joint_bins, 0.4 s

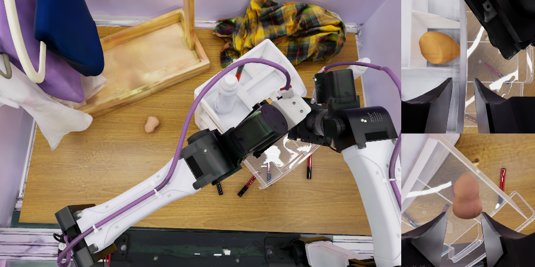R joints 8 90 86 -67 6 17, 314 -265 178, 33 -6 -94, -16 -99 0, 45. L joints -58 117 118 -39 -6 -4, 309 -154 231, 50 -60 -62, -77 -64 -1, 30. Camera 146 -4 826, 24 0 -97, 2 -100 1

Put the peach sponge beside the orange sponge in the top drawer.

121 135 173 85 122 123 138 128 111 125 122 129 127 90
